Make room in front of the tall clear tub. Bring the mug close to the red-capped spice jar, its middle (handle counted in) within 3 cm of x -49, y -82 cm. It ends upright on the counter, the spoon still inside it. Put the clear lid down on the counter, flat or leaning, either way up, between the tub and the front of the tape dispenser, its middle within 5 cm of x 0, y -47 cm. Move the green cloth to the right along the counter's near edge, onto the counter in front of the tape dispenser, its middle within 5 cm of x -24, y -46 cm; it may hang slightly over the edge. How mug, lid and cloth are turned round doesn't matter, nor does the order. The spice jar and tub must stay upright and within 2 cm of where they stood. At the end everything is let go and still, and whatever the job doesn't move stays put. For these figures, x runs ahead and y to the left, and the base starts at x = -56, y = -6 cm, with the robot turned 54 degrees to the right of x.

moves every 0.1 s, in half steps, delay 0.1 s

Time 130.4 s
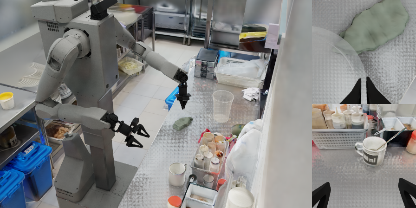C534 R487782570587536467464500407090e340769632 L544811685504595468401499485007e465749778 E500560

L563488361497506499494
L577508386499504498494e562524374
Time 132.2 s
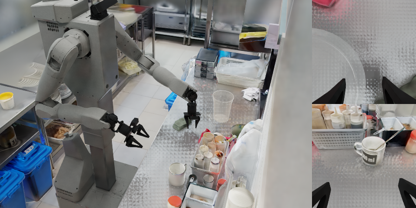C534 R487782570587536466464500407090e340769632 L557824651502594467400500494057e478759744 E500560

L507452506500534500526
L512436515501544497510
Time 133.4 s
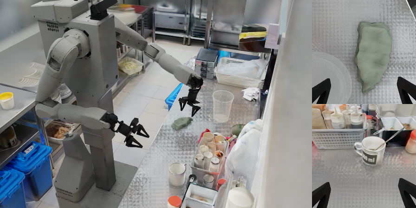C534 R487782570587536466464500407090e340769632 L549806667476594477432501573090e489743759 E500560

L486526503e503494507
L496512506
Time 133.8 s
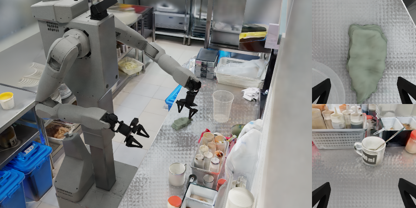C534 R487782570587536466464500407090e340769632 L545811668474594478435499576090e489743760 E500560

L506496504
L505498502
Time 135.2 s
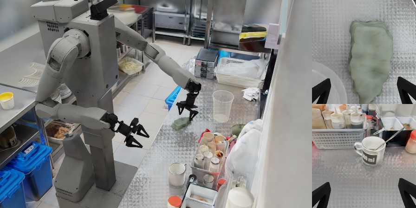C534 R487782570587536466464500407090e340769632 L546816667475594478435501576090e489744758 E500560

L488540496
L495526498
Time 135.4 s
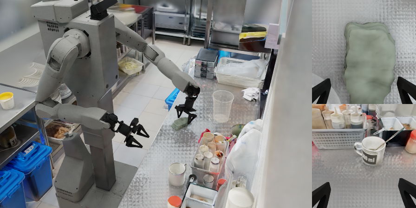C534 R487782570587536466464500407089e340769632 L544821666474594478436500577090e488746757 E500560

L495514498
L493508498
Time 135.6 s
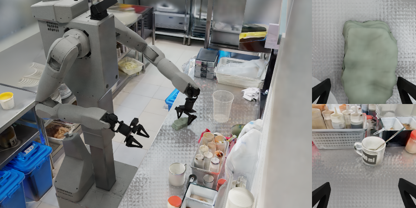C534 R487782570587536466464500407089e340769632 L544823666474594478436500577090e488746756 E500560

L493506498
L495506498
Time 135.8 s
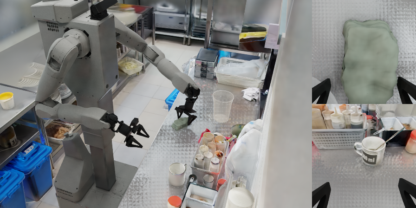C534 R487782570587536466464500407089e340769632 L544823666474594478436500577090e488746756 E500560

L495506498
L493506498
L495504498
L497504499
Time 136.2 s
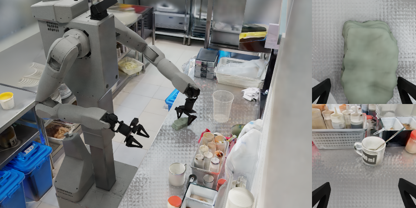C534 R487782570587536466464500407089e340769632 L544823666474594478436500577090e488746756 E500560

L497502499
hold
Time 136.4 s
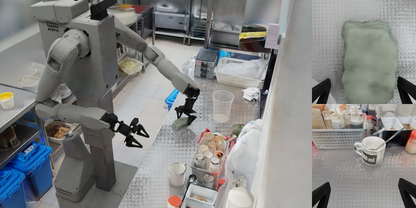C534 R487782570587536466464500407089e340769632 L544823666474594478436500577090e488746756 E500560

hold
hold
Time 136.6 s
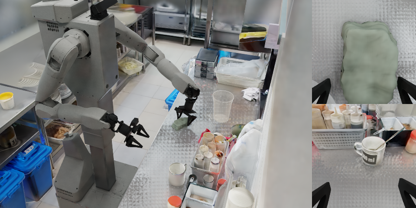C534 R487782570587536466464500407089e340769632 L544824666474594478436500577090e487746756 E500560

hold
hold
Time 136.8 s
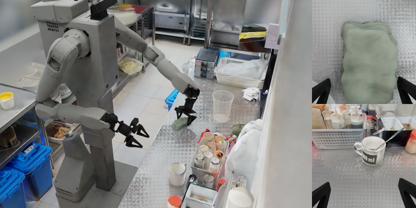C534 R487782570587536466464500407089e340769632 L544824666474594478436500577090e487746756 E500560

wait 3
L500508500500500500495
L500516500500500500495
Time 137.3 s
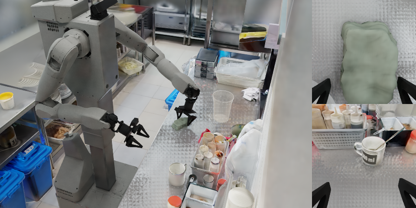C534 R487782570587536466464500407089e340769632 L544824666474594478436500577089e487746756 E500560

L500514500500500500495
L497506499500500500495
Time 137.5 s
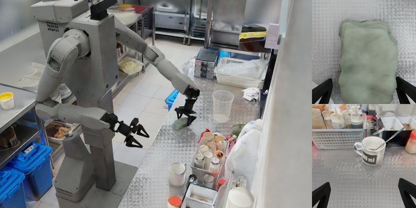C534 R487782570587536466464500407089e340769632 L544825666474594478436500577084e487747756 E500560

L499500498500500500495
L502498499500500500495
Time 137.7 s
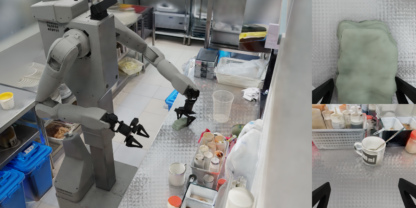C534 R487782570587536466464500407089e340769632 L543826666474594478436500577081e487747755 E500560

L502498499500500500495
L502498499500500500495
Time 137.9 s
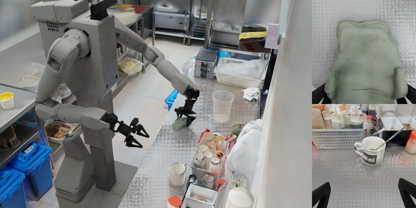C534 R487782570587536466464500407089e340769632 L543826666474594478436500577078e487747755 E500560

L501498497500500500495
L501500497500500500508
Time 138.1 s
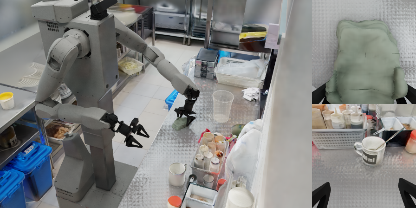C534 R487782570587536466464500407089e340769632 L543826666474594478436500577078e487747755 E500560

L495492487
L489484476
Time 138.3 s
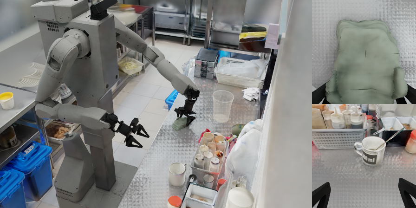C534 R487782570587536466464500407089e340769632 L543826666474594478436500577077e487747755 E500560

L468488444500492500500
L453494415500486500500
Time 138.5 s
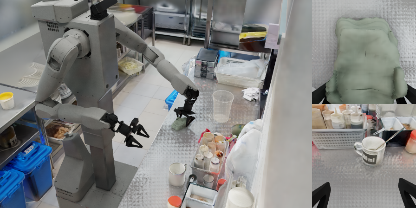C534 R487782570587536466464500407089e340769632 L542824663474594479435499576077e487748754 E500560

L438498393498484501500
L429502386496484501500
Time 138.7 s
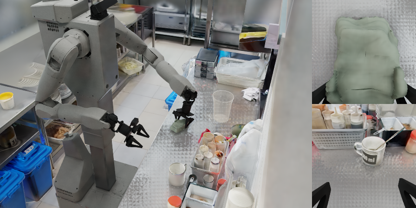C534 R487782570587536466464500407089e340769632 L539823655477595477430500571077e486750751 E500560

L431504392498484501500
L437504398498484501500
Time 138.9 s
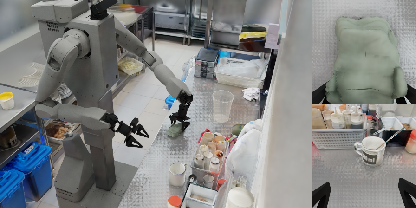C534 R487782570587536466464500407089e340769632 L532824644478594475426500567077e485753746 E500560

L450502414498486501500
L458500428498488501500
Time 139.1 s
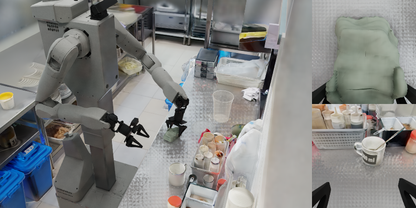C534 R487782570587536466464500407089e340769632 L526824634479594474422500562077e483756741 E500560

L472506455
L482512475
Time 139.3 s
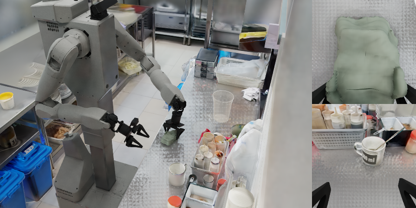C534 R487782570587536466464500407089e340769632 L523824627480594472420500560077e482758737 E500560

L493508492
L501506502
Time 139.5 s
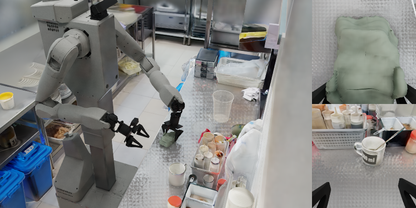C534 R487782570587536466464500407089e340769632 L521825625480594472420501560077e481759735 E500560

L501504504
L501504504
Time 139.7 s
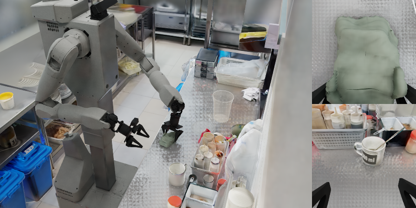C534 R487782570587536466464500407089e340769632 L521825625480594472420501559077e481759735 E500560

L501504504
L501504504
L501502504
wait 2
R509502495500496504460 L500500500500500500514
R518506491501492508460 L500496500500500500514
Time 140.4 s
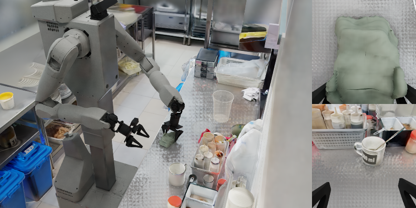C534 R487782570587536467464500407082e340769631 L521825625480594472419500559080e481759735 E500560

R540510476502482516463 L500482500500500500508
R560510462502474521483 L501470502
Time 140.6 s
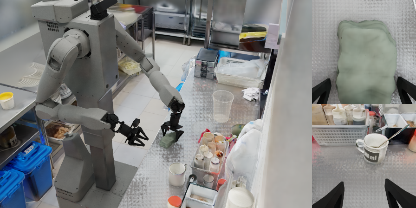C534 R488784570587541471468501405047e342770628 L521825625480594472419500559089e481759735 E500560

R577508445497468527500 L500436504
R587508437499464530500 L500408506
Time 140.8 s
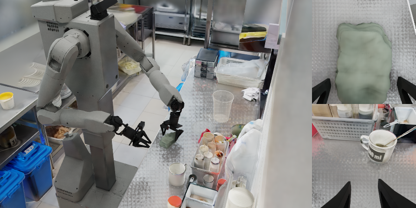C534 R492786568586547479476500403036e345773620 L520823625480594472419500559090e481758736 E500560

R594512437500460534500e604492296 L498400529496484500500
R601516434500456539500e619470279 L493410550493464498500
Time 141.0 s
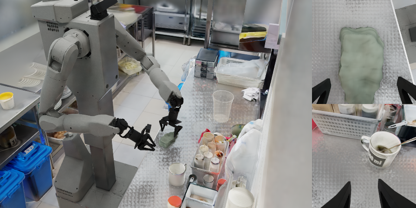C534 R501788563582556489488498401036e354774603 L519813627480594472418500558090e482757740 E500560

R600518430500456540500e625452279 L474442578494454500500
R599518422499456543500e634434280 L451476591496454506500
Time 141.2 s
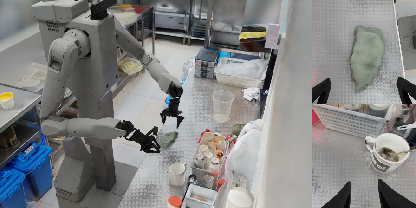C534 R507790561578562498499499400036e361773590 L521801631487593466410504544090e481756747 E500560

R589526425498464535500e624436320 L444484583495456508500
R582534430498472529500e612442357 L454476575494458507500e399524573
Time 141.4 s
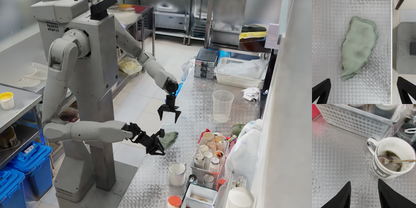C534 R513792559573568506509499400036e368771579 L516800639490592463405502530090e474757756 E500560

R563532440498482522500e587456398 L464474563495464504500e407524553
R545528451499492513500e561468436 L469478554494466502500e411522542
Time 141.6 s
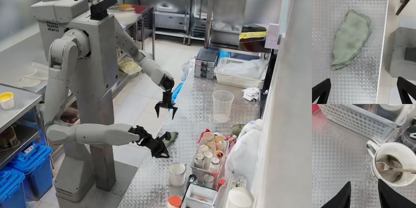C534 R518795556568573511516500401036e375767570 L513798644493591460402501519090e467759761 E500560

R526512467498498507500e533482464 L470486539497476503500e415528519
R509498484 L469496527498486505500e419534496
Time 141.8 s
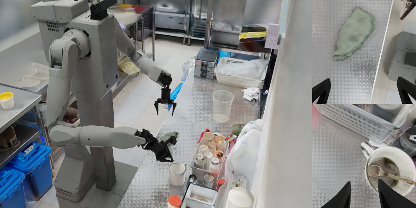C534 R522797553565575513518501402036e380765565 L513795647497591458401502511090e462760764 E500560

L478502504497494503500
R499502503 L482502492
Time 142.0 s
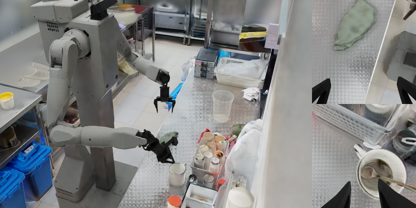C534 R523796550564576511518499402036e381764562 L512795653500591459400502503090e453763764 E500560

R499502503 L493496494
R499502503 L501492497
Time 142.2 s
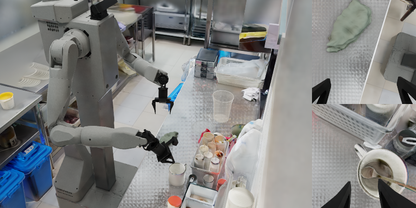C534 R523796550564576511518499402036e381764562 L509796652499591458400501503090e451764764 E500560

L501494497
L501496497
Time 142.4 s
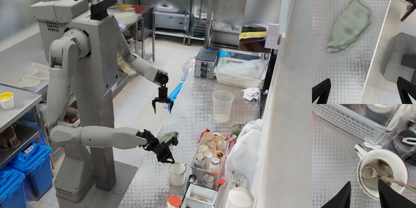C534 R523796550564576512518500402036e381764562 L509796652499591458400501503090e451764764 E500560

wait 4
R508506505
R516512509
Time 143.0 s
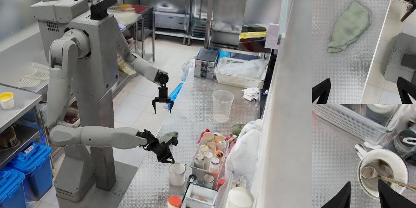C534 R523797550564576512518500402036e381764563 L509795652499591458400501504090e451764764 E500560

R531526514
R545534517
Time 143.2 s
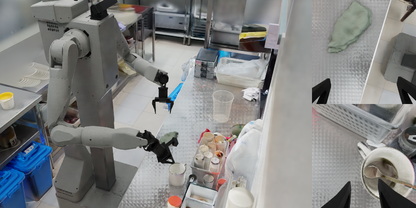C534 R523799551563577512519501402036e382764563 L509795652499591458400501504090e451764764 E500560

R538534509
R525534503
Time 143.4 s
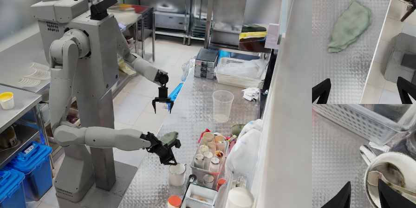C534 R527804554563577513519501402036e386765565 L509795652499591458400501504090e451764764 E500560

R509528496
R504520494e502496493
